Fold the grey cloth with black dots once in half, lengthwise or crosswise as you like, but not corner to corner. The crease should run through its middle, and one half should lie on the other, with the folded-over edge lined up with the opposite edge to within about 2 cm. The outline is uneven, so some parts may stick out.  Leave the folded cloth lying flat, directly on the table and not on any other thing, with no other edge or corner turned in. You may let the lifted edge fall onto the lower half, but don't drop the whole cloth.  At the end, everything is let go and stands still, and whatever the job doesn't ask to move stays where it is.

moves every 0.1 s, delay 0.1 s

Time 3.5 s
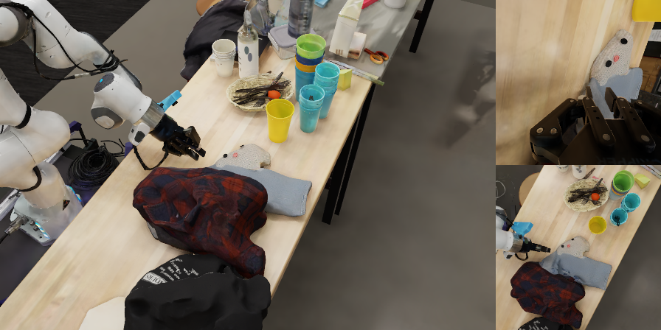C551 R466763470568573488572431490028e358643470

R503498501
R503498501
R503498500
R503498500
R503498499
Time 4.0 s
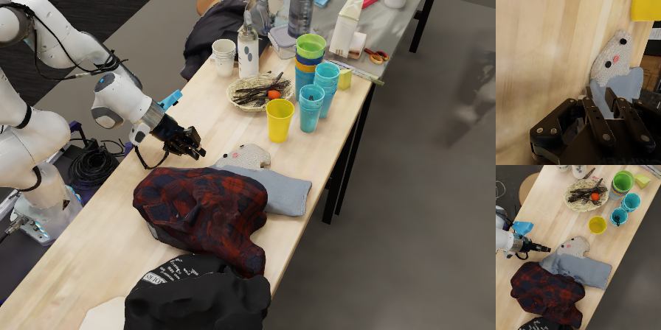C551 R467763470568573489571431487028e359643469

R502498499
R501498499
hold
hold
hold
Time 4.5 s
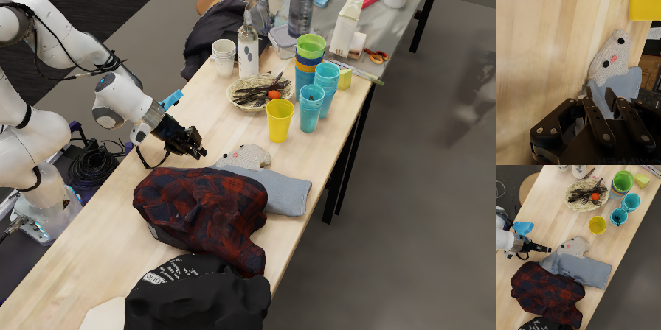C551 R467763470568572488571431487028e359643470

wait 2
R498501501
R498501501
R498501501
R508506501
R518511502500501501500
R518510500e517506514
R519512498
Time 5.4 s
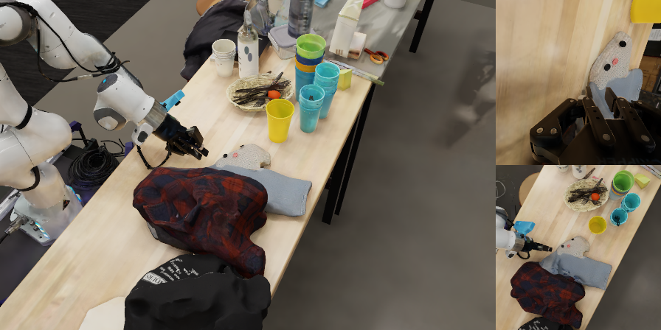C551 R469765471568572488571431488028e360644472

R517514499
R516515500
R514513498
R512509498500502497500
R511504499500501497500e509509514
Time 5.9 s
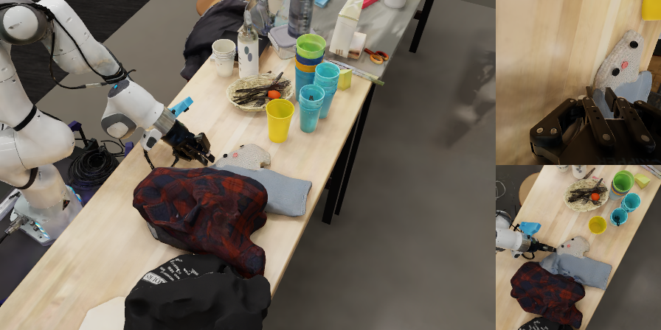C551 R473771471566574488573433487028e367647477

R511501501500501496500
R512499500500501496500
R512499499
R513500498
R514500498
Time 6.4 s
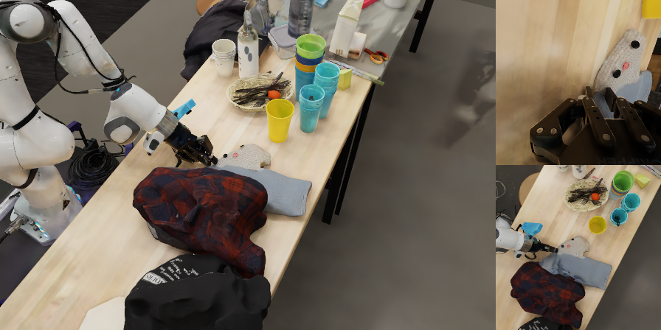C551 R475773470568572487571431487028e369649480

R511500499500500500472
R508500500500500500472
R506499501501500500476
R506499502501500499485
R506499502501500499491
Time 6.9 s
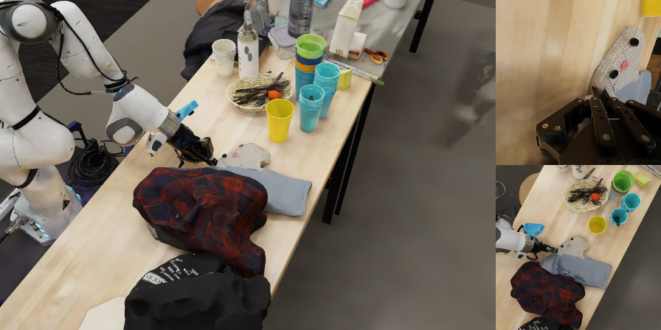C551 R477773470568572487571431487010e371650481

R506498502501500499491
R505498502501500499491
R504498502
R502498502
R501498502
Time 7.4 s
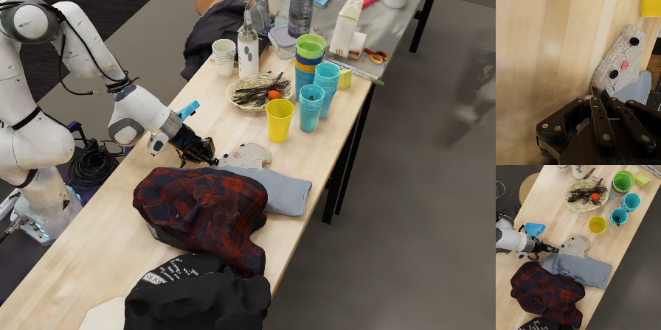C551 R478773470568572487571431486010e372650481

R500498501
hold
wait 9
R494494510498500505491
R488488520497500510491
R477486530495500514491
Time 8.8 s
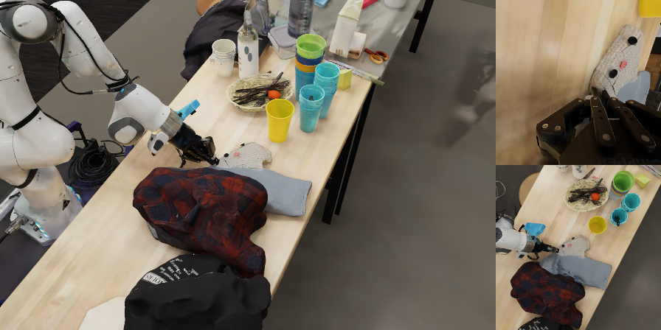C551 R477773470567573486572432486010e368650482

R471484539495498515491e388537544
R472481538493498512491
R468479529491498510491
R464479519490500510491e406550523
R467480510491501509491
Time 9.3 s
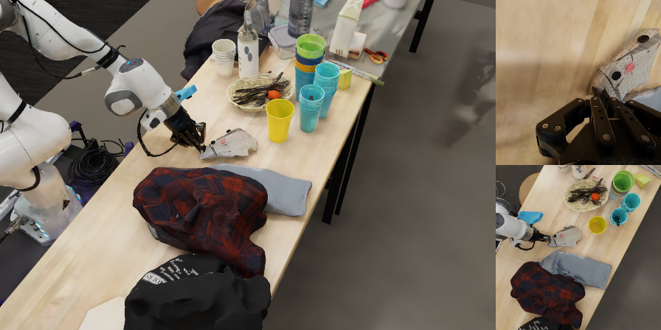C551 R466771483549586485586449490009e340657489

R464480508492501510491
R461482508493501512491
R463484508494501512491
R468475511494501513491
R472466513494500516491
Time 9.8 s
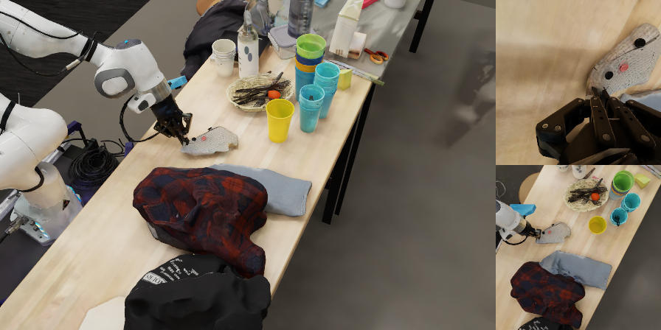C551 R452767487535591477592462494010e321666489

R486459514494500518491
R499456514494500519491
R515459514494500520491
R526462514495501521491
R523475512498500517491
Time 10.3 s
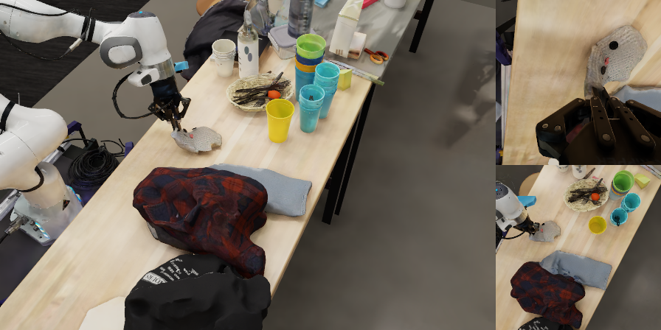C551 R449754490517593467598481496010e322666490

R516486511501499512491
R505494509502498509491
R497498508501497506491
R494498508500497505491e501501502
R495498507500497504491
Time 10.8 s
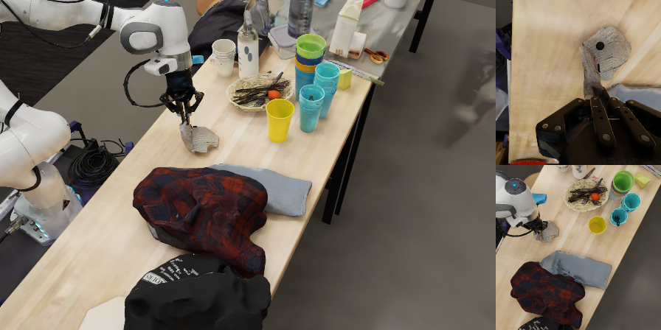C551 R454750491506594466599491494010e334662493

R497497505500497503491
R500497502
R501498499
R501499498
R501500498
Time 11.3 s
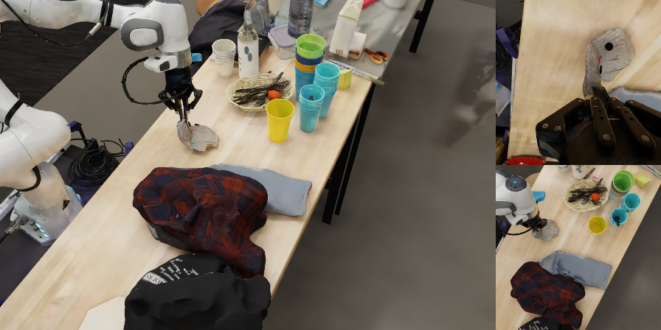C551 R453749493504594466600494497010e335662493

hold
hold
hold
hold
hold
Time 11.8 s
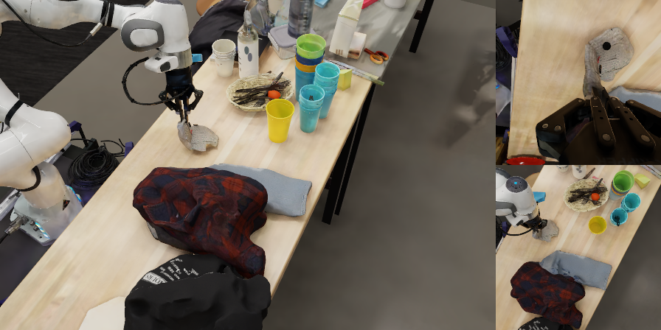C551 R454749493504594466600494496010e335662493

hold
hold
hold
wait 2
R512496504498500506491
R525491508496500512491
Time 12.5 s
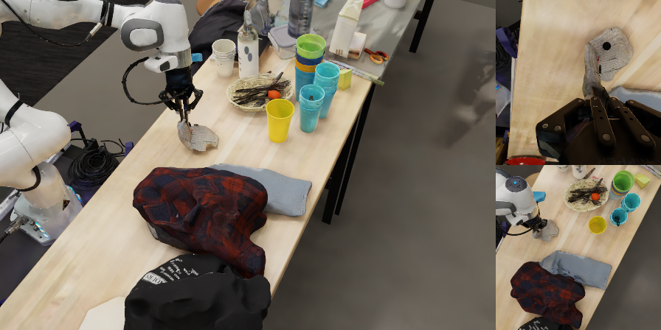C551 R453749493504594466600495496010e339663495

R538493512494500516491
R547496514494500519491
R545502515495500520491
R541504515496500521491
R534507515495499520491
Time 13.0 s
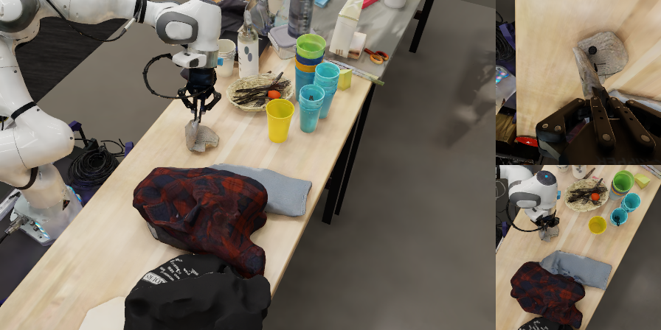C551 R464752495484590459599515495010e359665501

R529508514494498519491
R525509512492498517491
R523510510491497517491
R520509508492497511491
R520508508494497504491
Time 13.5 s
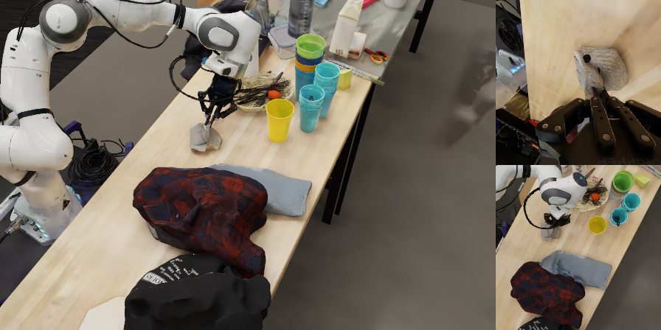C551 R470761498459580455591542492010e385675503

R520503510496497500491
R518498513498497498491
R519493515500498496491
R521490515501499495491
R523490515502499493491
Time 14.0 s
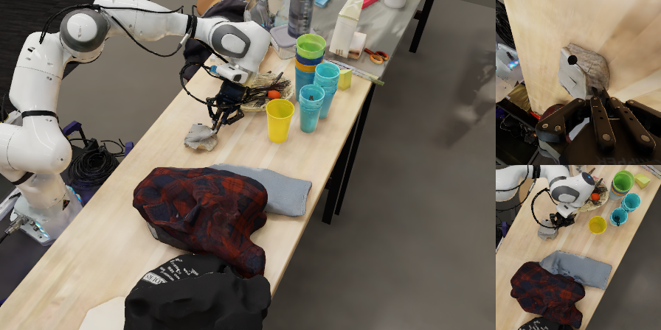C551 R475767498457575450589545492010e392684505

R524490515503499492491
R525491515503499491514
R526491515503499490511
R529487515503500487513
R530481515504500485500
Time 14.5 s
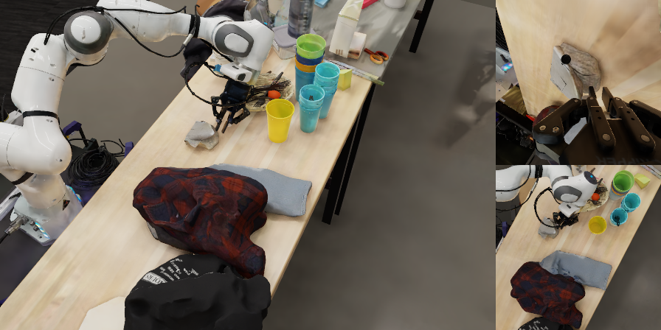C551 R479768500460578452590542493019e394685505

R528466512504500483510
R525452509505501481507
R513436506506501479535
R500425504508501478530e445448491
R482421498510502477540e425437486
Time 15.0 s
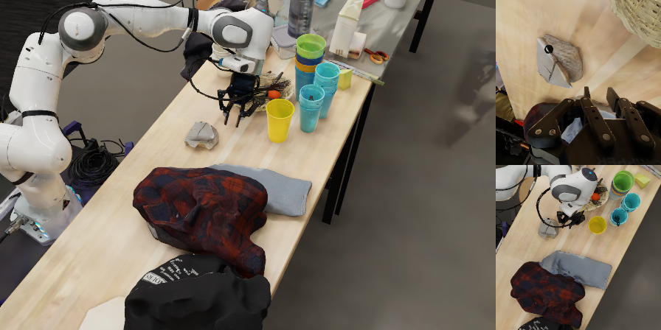C551 R488759500474584453596528496038e390682504

R469423493511502477540
R470448495510501483538
R477474496507501490529
R488494496504502495520
R498500494501502496511
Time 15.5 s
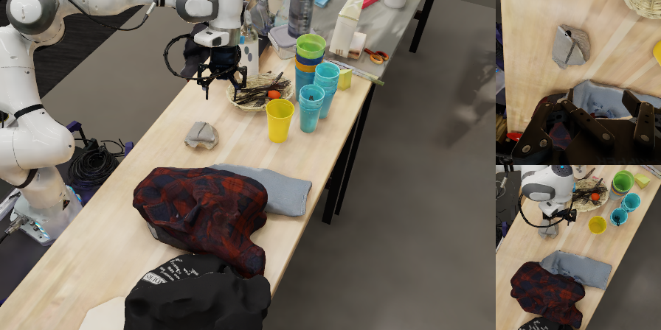C551 R480737499491592462600509498087e369667502

R503498494500502496500
R503496497500501496500
R501494501501501497500
R499495503
R498496503
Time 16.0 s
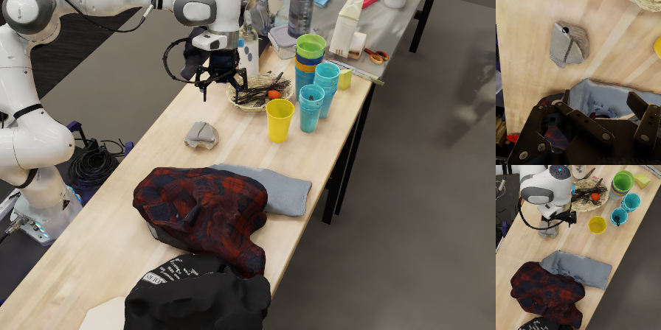C551 R481737497493592461600506496089e368666501

R499498501
hold
hold
hold
hold
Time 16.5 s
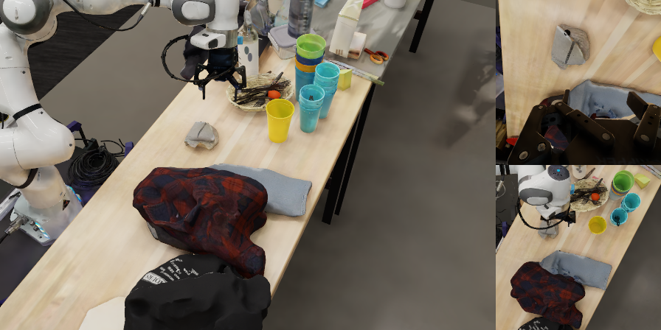C551 R480736498493593463600506496089e367663499

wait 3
R502500499
R502500499
R502500499
R502500499
R502500499
hold
hold
R501499500
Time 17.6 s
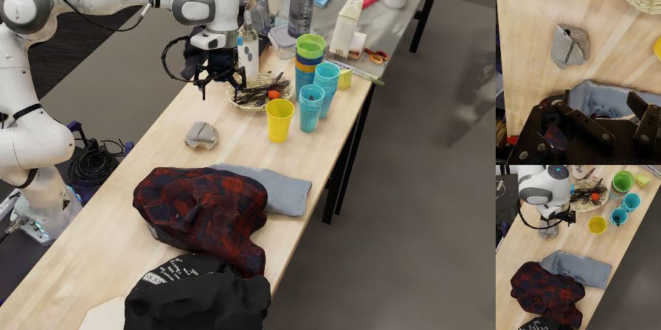C551 R480737498493592462600506496089e367664499

R501498500
R501498501
R501498501
hold
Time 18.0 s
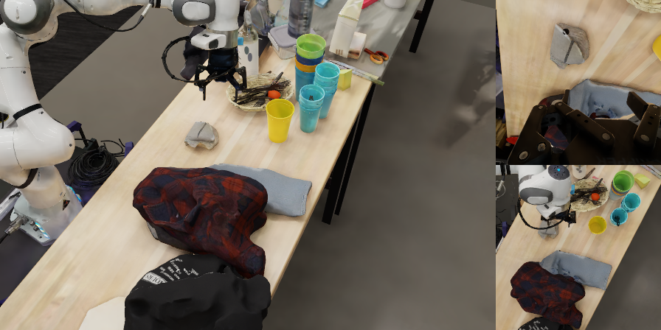C551 R481737498493592462600505496089e368664499

done
